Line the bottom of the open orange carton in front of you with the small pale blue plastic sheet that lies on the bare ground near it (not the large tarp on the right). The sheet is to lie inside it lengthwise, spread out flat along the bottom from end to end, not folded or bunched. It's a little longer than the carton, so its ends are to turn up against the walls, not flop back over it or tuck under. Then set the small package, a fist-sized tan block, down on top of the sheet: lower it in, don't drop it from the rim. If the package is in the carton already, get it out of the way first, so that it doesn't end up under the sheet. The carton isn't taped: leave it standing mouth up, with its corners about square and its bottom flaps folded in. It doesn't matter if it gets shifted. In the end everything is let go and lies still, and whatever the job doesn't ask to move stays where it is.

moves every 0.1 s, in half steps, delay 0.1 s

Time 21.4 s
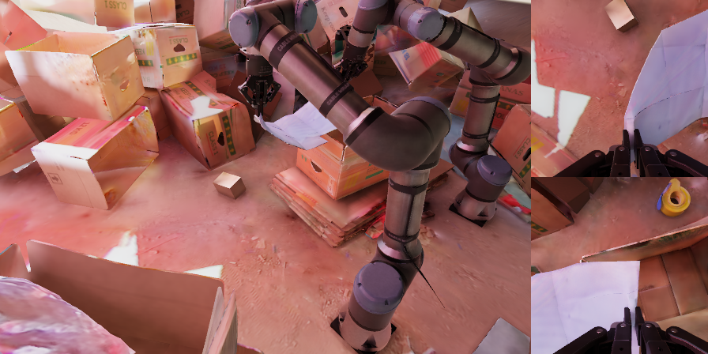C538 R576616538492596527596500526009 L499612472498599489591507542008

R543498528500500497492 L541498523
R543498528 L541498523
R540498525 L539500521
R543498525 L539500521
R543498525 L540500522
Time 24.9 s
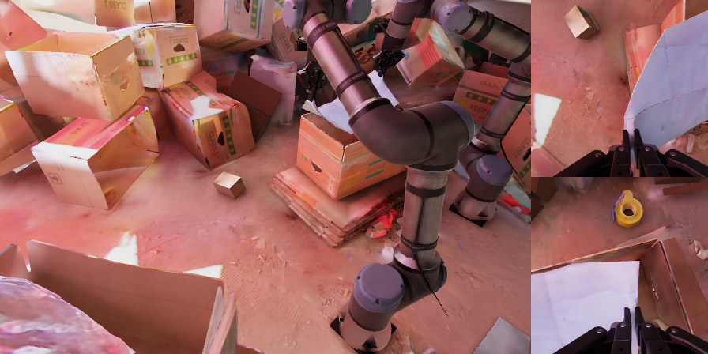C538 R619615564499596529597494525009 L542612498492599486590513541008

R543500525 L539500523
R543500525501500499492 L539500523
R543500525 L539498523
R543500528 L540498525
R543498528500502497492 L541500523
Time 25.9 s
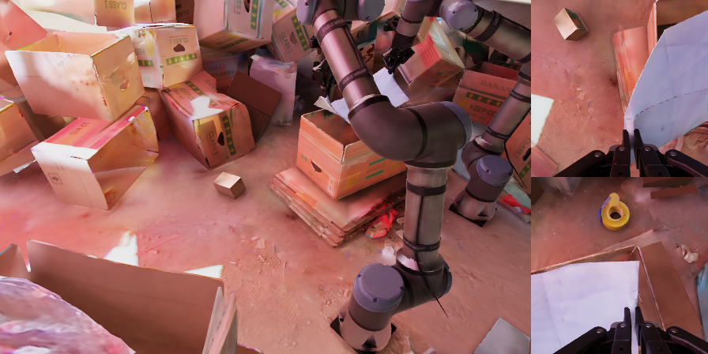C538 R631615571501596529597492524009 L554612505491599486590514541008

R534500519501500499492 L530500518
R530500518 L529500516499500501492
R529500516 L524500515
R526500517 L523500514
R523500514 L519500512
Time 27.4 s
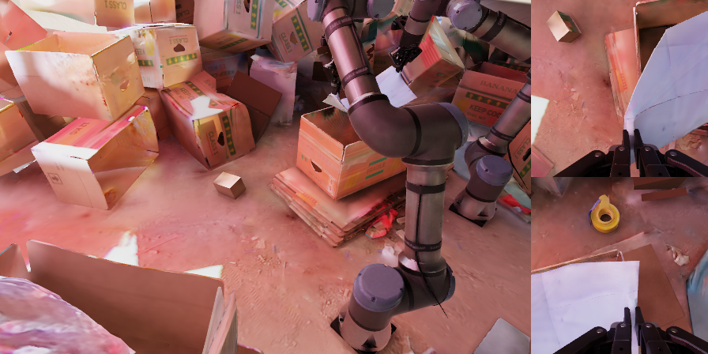C538 R640615577501596530597491524009 L563612511489598485590516540008

R509500506 L504500504
R509500506 L504500504
R510500504 L504500504
R510498504 L507500504
R510498504 L507500504
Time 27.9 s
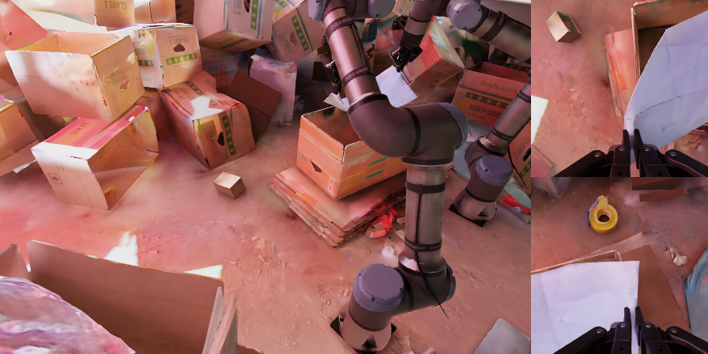C538 R641616578502595530597491523009 L564612511489598485590516540008

R511500505 L507500504
R511500505 L507500504
R510500507 L507500504
R507500504 L504500504
R506500503
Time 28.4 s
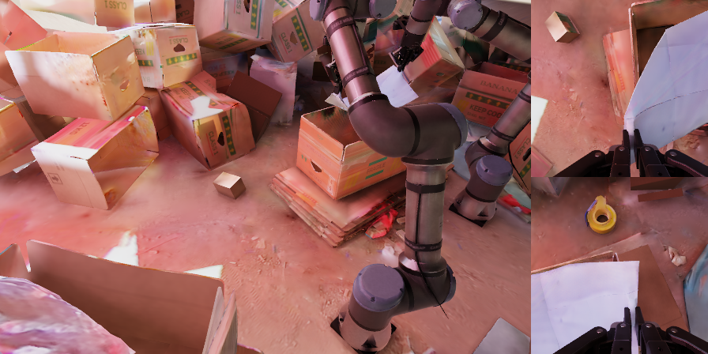C538 R642615578502595530597490523009 L566612512489598485590516540008

R504500501
hold
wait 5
R497512500500498497492 L503510500499500501492
R494522497501498496492 L506522503497500503492
R493534496503498494492 L510532504496500504492
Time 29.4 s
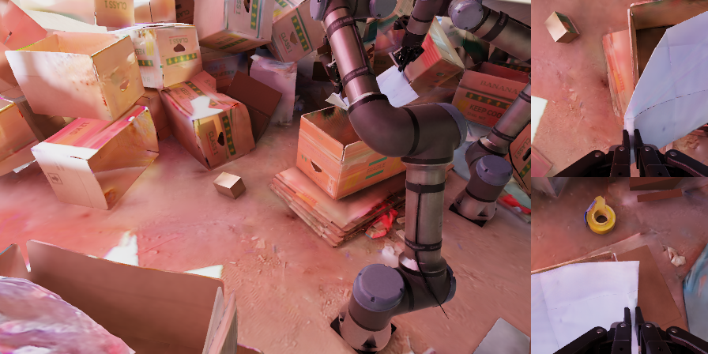C538 R643616578502595530597490523009 L566612512489598485590516540008

R490538493503498494492 L511536505496500507492
R490542493504498493492 L514538505496500507492
R489544492504500493492 L516540507496500507492
R489546492506500494492 L516542507496498507492
R489548492506500494492 L516542507496498507492
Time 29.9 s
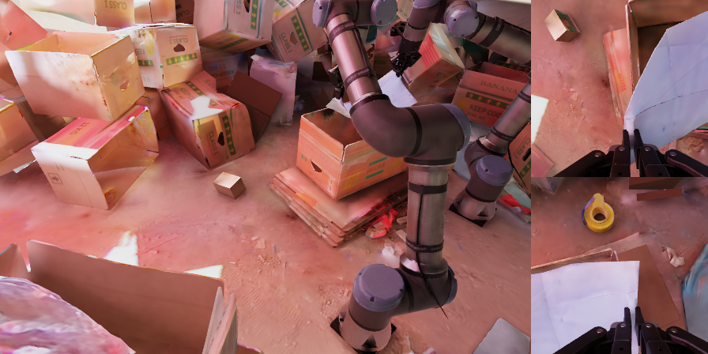C538 R642621578505595532596487524009 L568618513486597482589520540008

R489548492506498494492 L516544507496498507492
R489548492504498493492 L516544507496500507492
R489548492504498493492 L516544507496500507492
R490542493504498493492 L514538505496500507492
R490544493504498493492 L513538507497500506492
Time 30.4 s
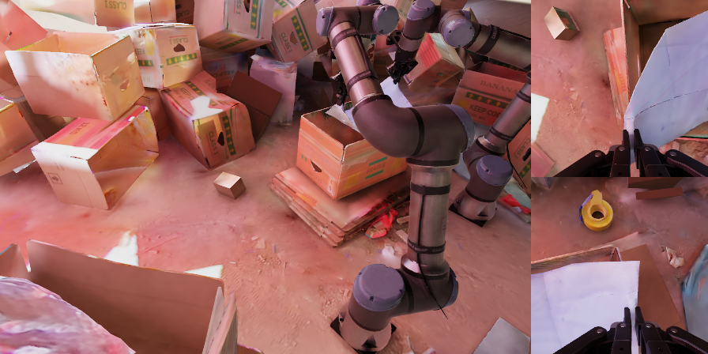C538 R640628577508594534596483524009 L570625515483596480588524540008

R490544493504498493492 L513540507497500506492
R489546495504498493492 L513542507496500507492
R487548493504500493492 L513544507496500507492
R487548493504500493492 L514546508496498507492
R489550492506500494492 L514548508496498507492
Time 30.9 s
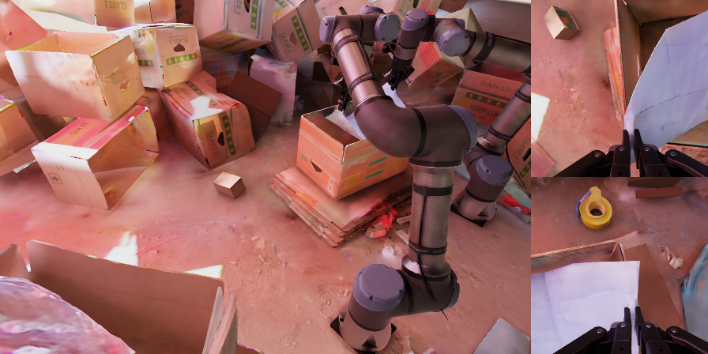C538 R639635576511592536595479524009 L572631516480595478587528540008

R489550492506498494492 L514548508496498507492
R490544493504498496492 L513544507497500506492
R491544494 L511544505
R493544496501500496492 L507544504
R494546497 L506546503497500503492
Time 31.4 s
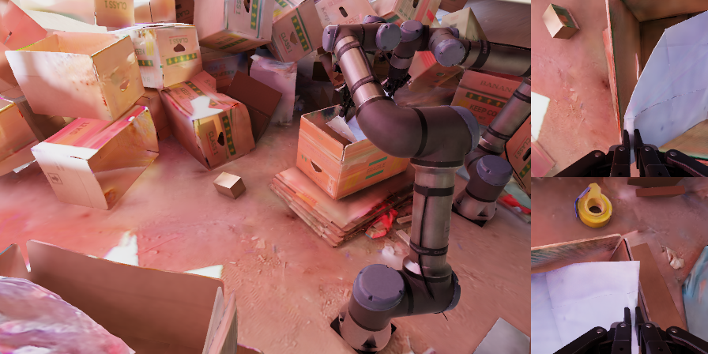C538 R638642575514591539594476524009 L574637517477594476586531540008

R496550496 L504546501
R496550496503500497492 L504546501
R496552496 L504548501
R496552496 L504548501
R497544497 L503542500
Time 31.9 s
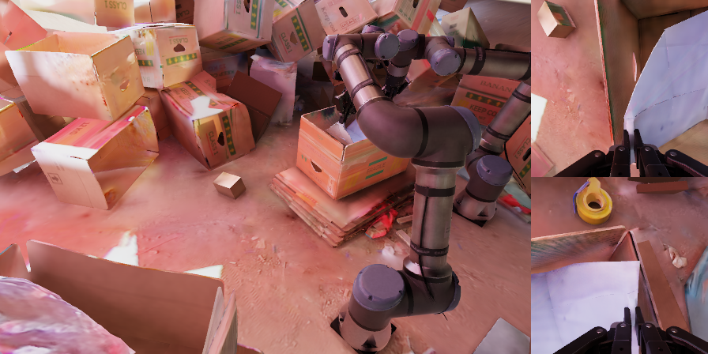C538 R637649575515591539594474523009 L575645517476594475586533539008

R497544497 L503542500
R497544497 L501542499
R497546497 L501544499
R499548499 L500546497
R499550499 L500546497
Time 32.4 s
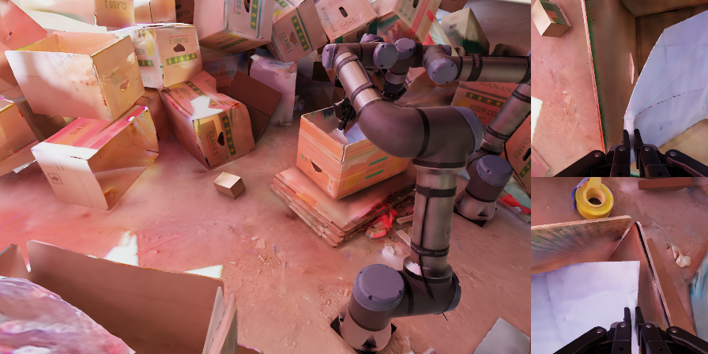C538 R637656575515590540594474523009 L575651518476594475586533539008

R499552499 L499548499
R499552499 L500548500
R499546499 L500542500
R499546499 L500542500
R499546499 L499542499
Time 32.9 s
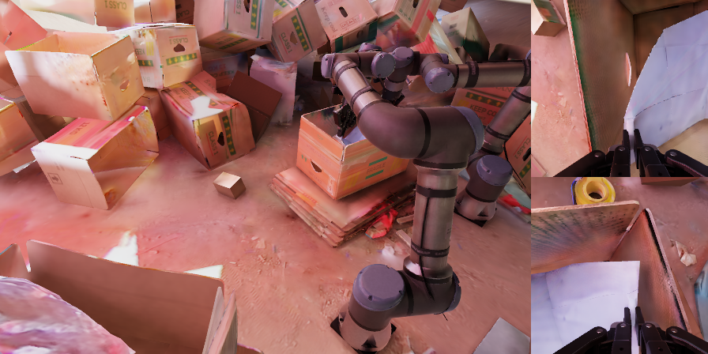C538 R637663575515590540594474523009 L575659518476594475586533539008

R499548499 L500544497
R499550499 L500546497
R499550499 L500548497
R497552500 L499548499
R499552499 L500548500
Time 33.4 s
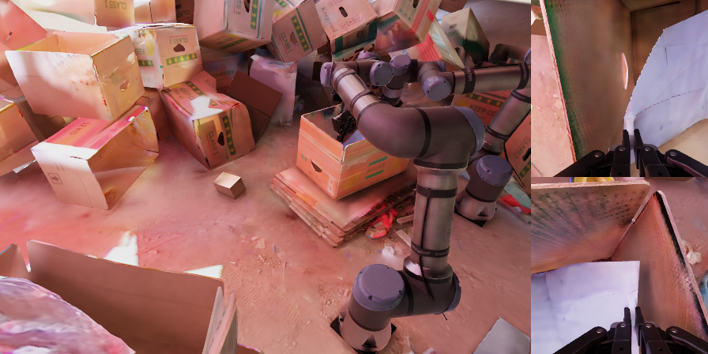C538 R637670575515590540594474523009 L575666517476594475586533539008

R499544499 L500542500
R499544499500496497492 L500542500
R499544499 L499544499499498501492
R499544499501494499492 L499546499
R499544499501494499492 L499546499
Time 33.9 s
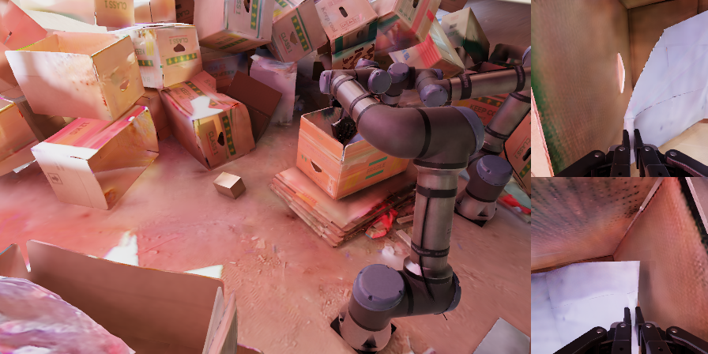C538 R637677575515590540593474524009 L575672517476594475586533540008

R499542499501494499492 L500544500
R499540499501494499492 L501540499
R499530499 L501532499
R499528499501494499492 L501528499
R499526499503494500492 L500526500
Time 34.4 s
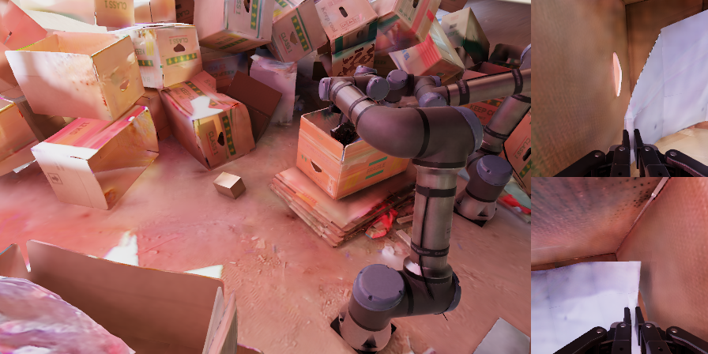C538 R637683575515590541593473526009 L575678517475594475585533540008

R497524497503494500492 L500526500
R497524497503494500492 L500526500500498500492
R497522497503494500492 L500524500
R499520499501494499492 L499522499
R499520499501494499492 L499520499
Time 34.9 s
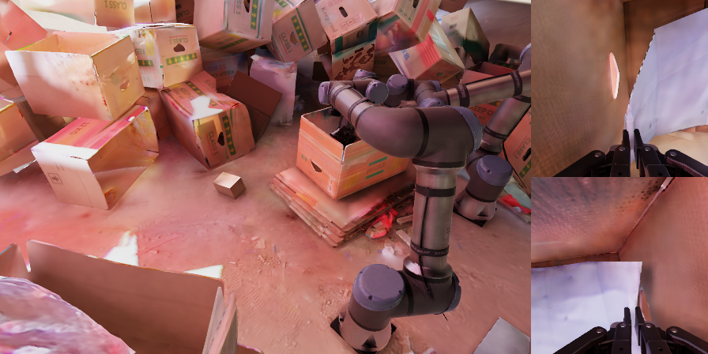C538 R637686575513589543592473528009 L575681518475594475585533540008

R499518499501494499492 L499520499
R499516499 L499518499
R499514499 L500516500
R499512499 L500514500500498500492
R499510499500496500492 L500512500
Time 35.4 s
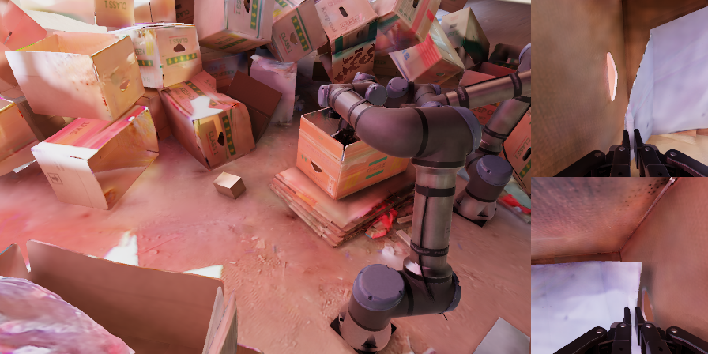C538 R637688575513589544591472530009 L575684517475594474585533541008

R499510499 L499512499
R499510499 L499510499
R499510499501496499492 L499510499
R499510499 L499510499
R499510499 L499510499
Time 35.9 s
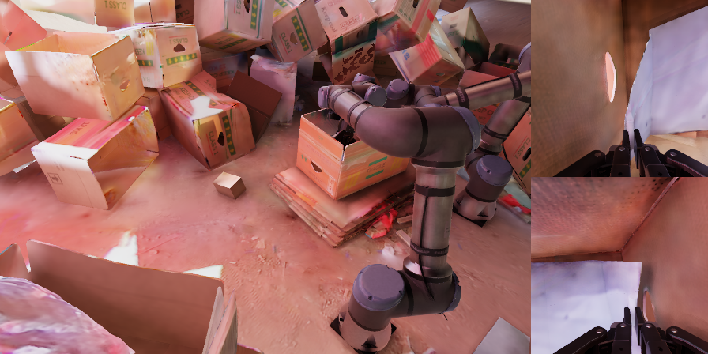C538 R637690575512589544591472532009 L575685517476594474585533541008

R497510497 L500512500
R497510497501496499492 L500512500
R497510497 L500512500499498499492
R499508499 L499510499
R499508499 L499510499
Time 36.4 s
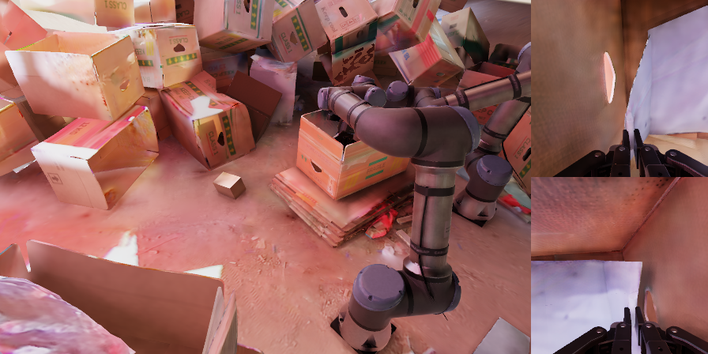C538 R637691575512589545590471533009 L575686518476594474585533541008

R499508499 L499508499
R499506499 L499506499
R499504499 L500506497
L499504499
hold
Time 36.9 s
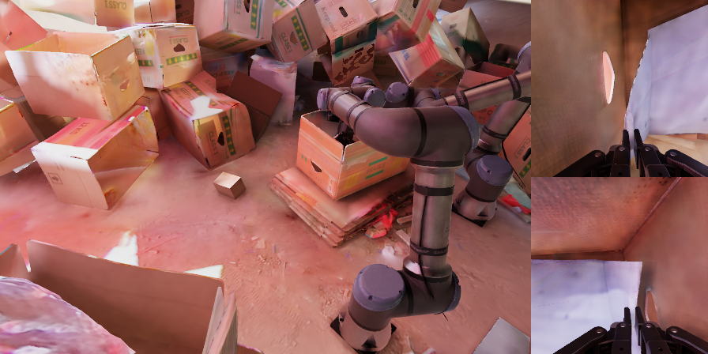C538 R637692575512588545590471533009 L575687517476593474585533542008

hold
hold
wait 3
R500500500500500500520 L500500500500500500520
R500500500500500500520 L500500500500500500520
R500500500500500500520 L500500500500500500520
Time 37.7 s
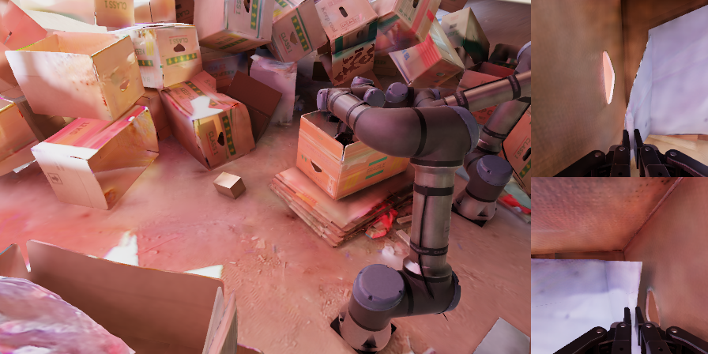C538 R637692575512588545590471533009 L575688517476593474585533542008

R500500500500500500520 L500500500500500500520
R500500500500500500518 L500500500500500500517
hold
hold
hold
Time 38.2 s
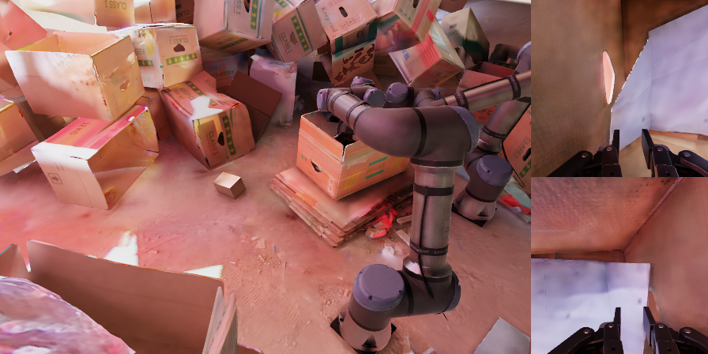C538 R637692575512588545590471533029 L575688517476593474585533542028

hold
hold
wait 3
R499486499 L503486500
R499472499 L503472500
R497440497 L504442501
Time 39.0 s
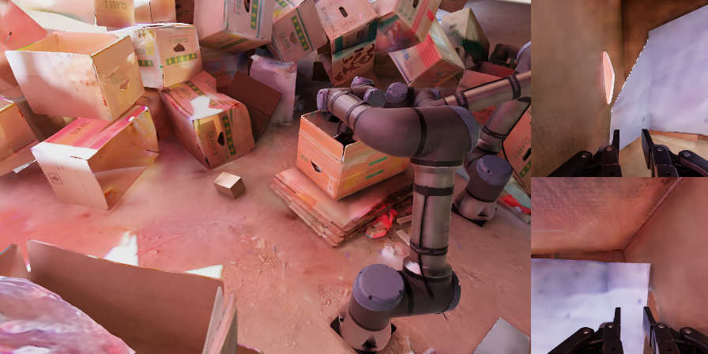C538 R637692575512588545590471534029 L575688517476593473585533542028

R494412497 L506414503
R496382499 L506386503
R496360499 L506368503
R499342499 L504354501
R499330499 L503346500
